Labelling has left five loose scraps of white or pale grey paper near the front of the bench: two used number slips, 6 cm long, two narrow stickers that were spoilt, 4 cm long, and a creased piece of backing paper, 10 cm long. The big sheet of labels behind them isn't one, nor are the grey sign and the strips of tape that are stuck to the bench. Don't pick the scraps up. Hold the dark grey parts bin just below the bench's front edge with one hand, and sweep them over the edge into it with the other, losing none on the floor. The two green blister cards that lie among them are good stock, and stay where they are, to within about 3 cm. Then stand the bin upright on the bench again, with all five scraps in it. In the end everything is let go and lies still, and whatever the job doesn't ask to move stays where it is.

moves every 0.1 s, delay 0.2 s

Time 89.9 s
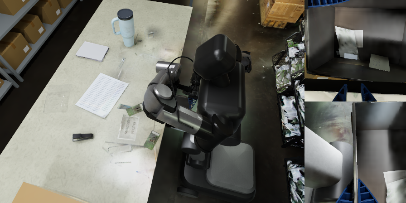C559 R567781408482563424403500524003e645726463 L535758411518598497485500401016e508667354

L482476495500497500540e495497484
L471468492501495500540
L466463491501493500530
L467463491501493500511
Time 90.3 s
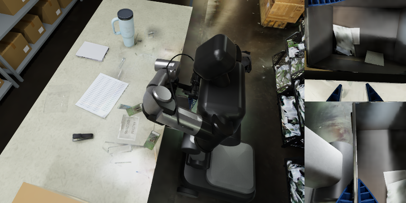C559 R567781408482563424403500524003e645726463 L531751409517598497487499401039e507665350

L466463491501494500500
L466463490500494500500
L467463491500493500500
L467463491501493500500e508482491
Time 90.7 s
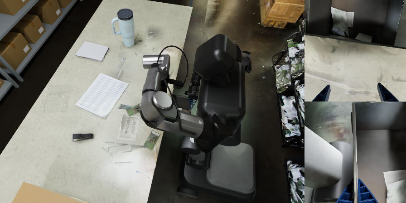C559 R567781408482563424403500524003e645726463 L517736404517598499495500400059e507661342

L480477495501496500500e506486495
L492492498
hold
hold
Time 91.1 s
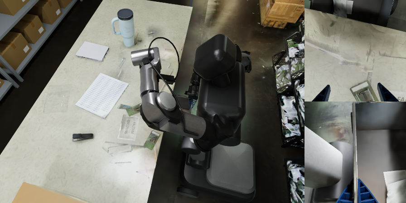C559 R567781408482563424403500524003e645726463 L507725401517599501502500400059e508656339

hold
R503503505e502498500
R512508517501499498498e505493501
R522512534502499496498e508486504
R529512547501499496498e510480505
R531507556500500497498e511477506
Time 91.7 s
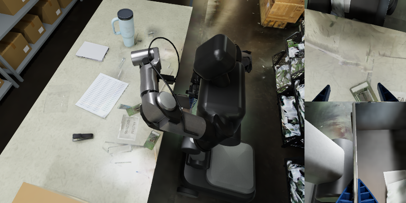C559 R570783412483563424403501523003e646724463 L507725401517598500502500400059e509656339

R530500558500502499498e511475505
R525494553501503501498e510476504
R520491543501503502498e508480503
R513493528e504487502
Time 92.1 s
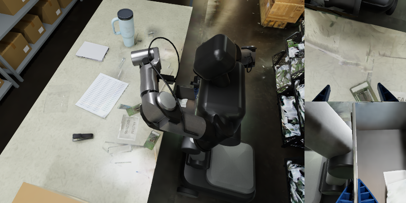C559 R581784433484563424402502522003e649716465 L507725401517598500502500400059e509656339

R506497512e502495501
R502499503
hold
hold
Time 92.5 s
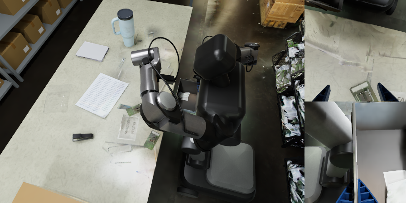C559 R585781442481563425403500524003e651711466 L507725401517598500502500400059e509656339

hold
R502498502e501498499
R505494508501502500498e504491499
R510488516502504499498e508481497
R515481523504506498498e511472496
R518474528505506498498e512464495
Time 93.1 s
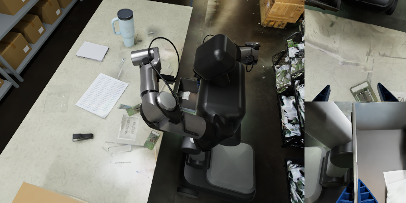C559 R586779444480563425403500526003e652709466 L507725401517598500502500400059e509656339

R520467531507506498498e511457495
R520461532508505497498e509451494
R518456530508504497498e505447494
R515453527509502497498e500444494
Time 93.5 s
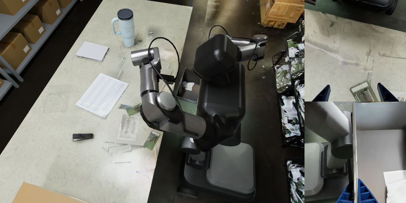C559 R592767455474569432406499534003e656694464 L507725401517598500502500400059e509656339

R511452522509500497498e495443494
R506452517508497497498e490445495
R501455512507496496498e485448497
R497459507506495496498e482452498
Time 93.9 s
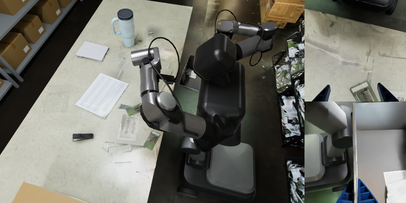C559 R595748465474576440407497536003e656673462 L507725401517598500502500400059e509656339

R494464502504494497498e481458498
R492471498503493497498e481465499
R493478497502494497498e482472500
R494484496501495497498e486480500
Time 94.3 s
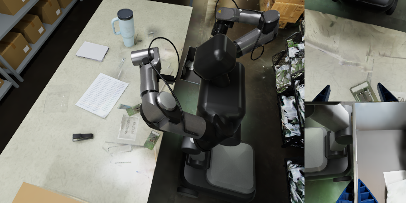C559 R593732467481581444405498530003e650656461 L507725401517598500502500400059e509656339

R497491498501497498498e491488500
R499497499e497495499
hold
hold
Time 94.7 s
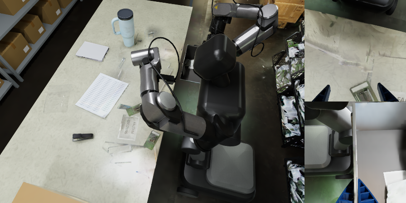C559 R591726466486582444403500524003e645648461 L507725401517598500502500400059e509656339

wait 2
R495501503500502500498e498500503
R480504511501507500498e493500511
R460507521502513500498e487500522
R443509527501518501498e480501530
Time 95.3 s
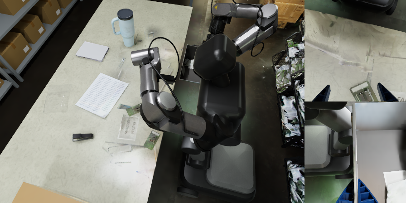C559 R589726467485582445404500527003e644648462 L507725401517598500502500400059e509656339

R431510528500521502498e475503535
R426509527498523503498e472505535
R426507523496523504498e472507533
R433506518494521503498e473509529
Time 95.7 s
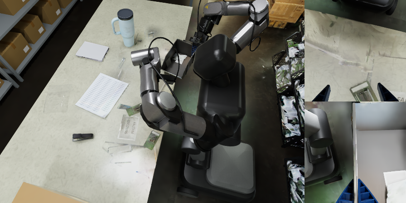C559 R564730477469582452415498553003e636649474 L507725401517598500502500400059e509656339

R447505512494516503498e478508523
R467503507497510502498e486506513
R487501504499504501498e495502505
R497500502
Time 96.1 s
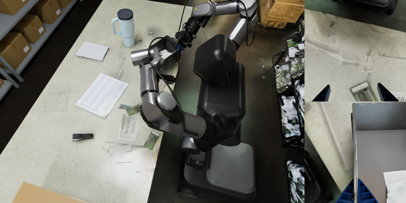C559 R540732484453577457433500574003e626652484 L507725401517598500502500400059e509656339

hold
hold
hold
hold
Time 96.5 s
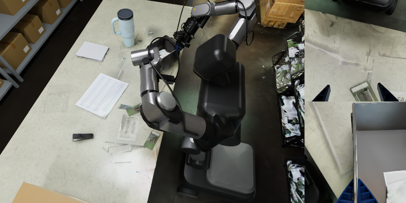C559 R538732484451576458434500575003e625652485 L507725401517598500502500400059e509656339

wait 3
R500501500
R500503500
R500504500
R500504499
R500504499
R500505499e502506503
R500504499e502507503
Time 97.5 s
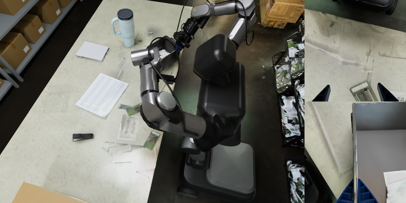C559 R538734484451576458434500575003e625653485 L507725401517598500502500400059e509656339

R499503498
R499503499
R499504499
R499503499
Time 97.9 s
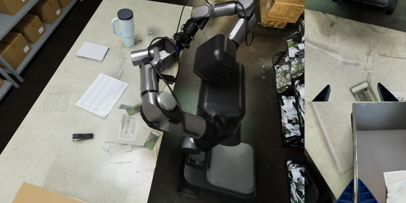C559 R538736484451576458434500575003e625654486 L507725401517598500502500400059e509656339

R500503499
hold
hold
hold
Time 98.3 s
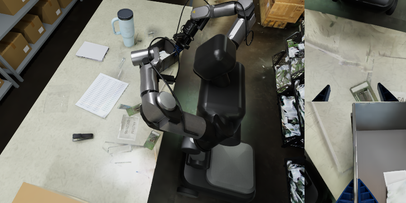C559 R538737485451576458434500575003e625654486 L507725401517598500502500400059e509656339

hold
R500501499500500499518
R500501499500500499518
R500501499500500500513
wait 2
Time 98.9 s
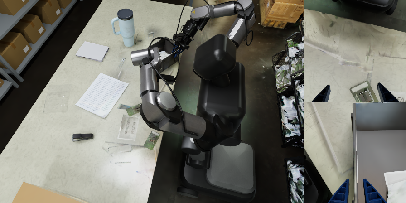C559 R538737484451577458434500575019e625655487 L507725401517598500502500400059e509656339

hold
hold
R502487502500500500520
R504474504500500500520
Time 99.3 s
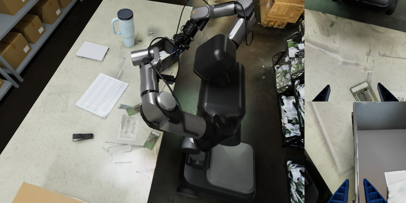C559 R538737484451577458434500575019e625654486 L507725401517598500502500400059e509656339

R504460507501500500532
R504453507501500501522
R503450507505500496532
R503451506510500490521
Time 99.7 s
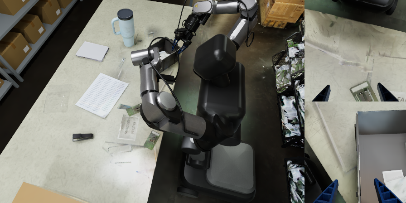C559 R540726485452577457434501575053e627652484 L507725401517598500502500400059e509656339

R500471504508499494512e497498501
R499491502503500499500e501506504
hold
hold
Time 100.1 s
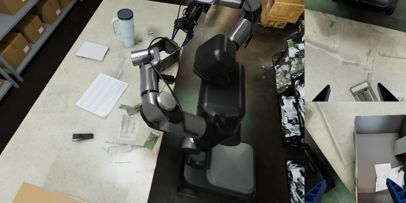C559 R541711487459584464435500576079e627649481 L507725401517598500502500400059e509656339

hold
hold
hold
hold
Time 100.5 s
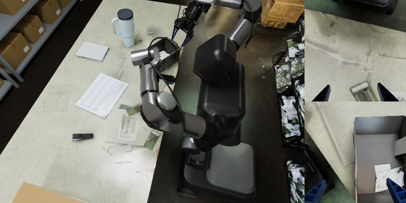C559 R541711487459584464435500576080e628650482 L507725401517598500502500400059e509656339

hold
hold
hold
hold
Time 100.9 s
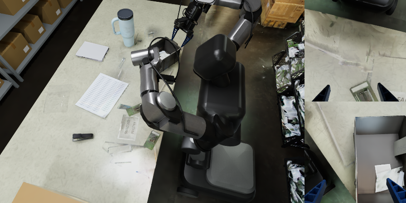C559 R541711487459584464435500576080e628650482 L507725401517598500502500400059e509656339

hold
hold
hold
hold
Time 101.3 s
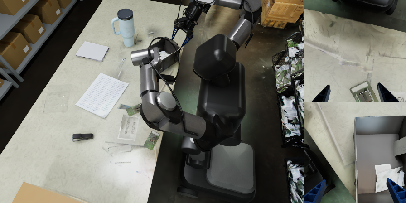C559 R541711487459584464435500576080e628650482 L507725401517598500502500400059e509656339

done
